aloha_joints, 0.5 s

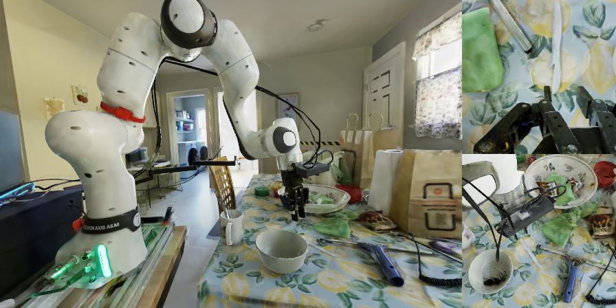R joints -3 26 18 -125 -34 149 -80, 548 134 85, 9 -14 -99, -84 -54 0, 37. Camera 292 -484 377, 5 99 -9, 100 -5 -5
[-0.047, 0.452, 0.307, -2.175, -0.588, 2.600, -1.402, 0.42]

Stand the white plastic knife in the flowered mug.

[-0.016, 0.561, 0.248, -2.136, -0.663, 2.667, -1.351, 0.42]
